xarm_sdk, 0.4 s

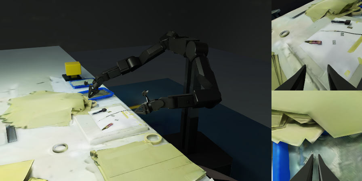R 665 -339 31, 57 9 -82, 13 -99 -1, 9. L 485 314 149, 77 -48 -42, -60 -78 -20, 40. Camera 1006 1677 819, -33 -88 -34, -94 35 0
right.set_servo_cartesian([665.5, -339.2, 30.7, -179.1, -34.9, 7.2])
right.set_gripper_position(74)
left.set_servo_cartesian([484.7, 314.2, 149.3, -154.3, -62.4, -60.7])
left.set_gripper_position(342)

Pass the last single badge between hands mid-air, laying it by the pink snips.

right.set_servo_cartesian([659.3, -360.5, 26.6, -179.6, -33.8, 6.8])
right.set_gripper_position(68)
left.set_servo_cartesian([484.7, 314.1, 149.4, -154.3, -62.3, -60.7])
left.set_gripper_position(349)
